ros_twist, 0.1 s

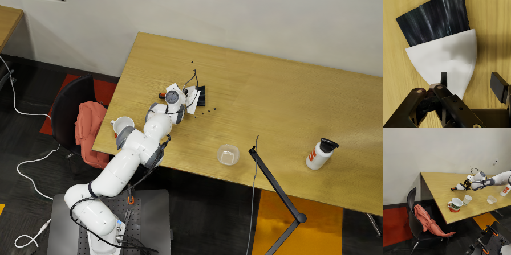R 713 -427 72, 44 -21 -87, -81 33 -49, 60. Camera -403 -391 1928, 45 -3 -89, -7 -100 0

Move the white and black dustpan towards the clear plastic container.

twist: {linear: {x: 0.078, y: 0.127, z: 0.011}, angular: {x: -0.10, y: 0.00, z: 0.22}}
gripper: {position: 0.060}
